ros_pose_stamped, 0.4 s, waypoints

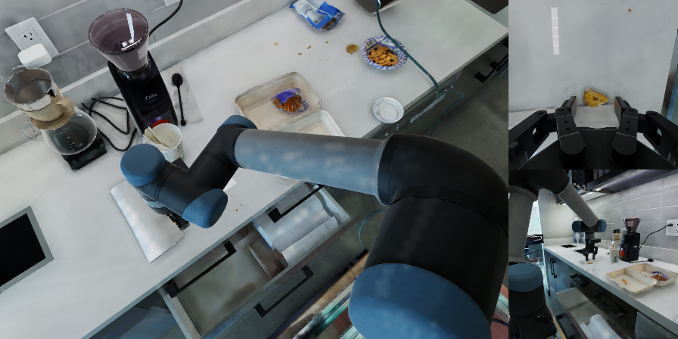R 490 318 42, 0 0 -100, -100 2 0, 50. Camera 159 336 841, 34 -29 -90, -64 -77 0
pose: {position: {x: 0.4895, y: 0.3180, z: 0.0422}, orientation: {x: -0.699, y: 0.715, z: -0.002, w: 0.001}}
gripper: {position: 0.0498}

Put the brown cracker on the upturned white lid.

pose: {position: {x: 0.4888, y: 0.3174, z: 0.0188}, orientation: {x: -0.696, y: 0.718, z: -0.002, w: 0.002}}
gripper: {position: 0.0501}
